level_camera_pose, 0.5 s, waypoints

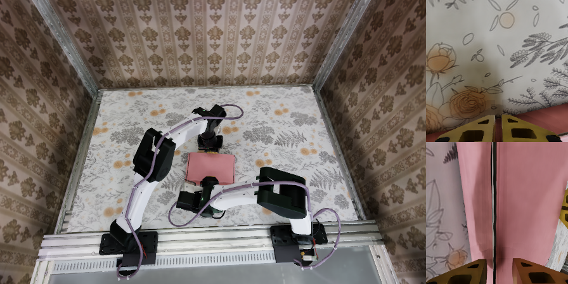R 3 897 354, 7 65 75, 4 -76 65, 15. L 16 908 502, 20 98 -3, 97 -20 -13, 0. Camera 935, 1 86 52, 100 -1 0
R501724339507565575504424565015 L504727375520598497597480487000

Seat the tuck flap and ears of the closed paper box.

R501724340507565575504424565016 L504726374521598498597479487000
